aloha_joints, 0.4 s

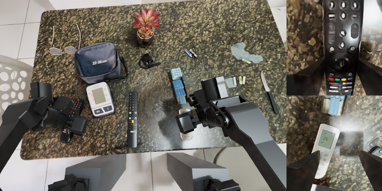R joints 13 82 57 -55 0 -6, 264 -192 87, 17 4 -98, 32 -95 2, 58. L joints 14 91 52 -52 0 26, 243 310 26, -1 -1 -100, -22 -98 1, 42. Camera 178 -3 655, 28 2 -96, 0 -100 -2
[0.244, 1.595, 0.912, -0.900, 0.003, 0.458, 0.48, 0.223, 1.429, 0.993, -0.962, 0.003, -0.111, 0.67]

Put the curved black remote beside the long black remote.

[0.247, 1.593, 0.909, -0.895, 0.001, 0.464, 0.27, -0.161, 1.460, 1.057, -1.114, -0.033, -0.959, 0.78]
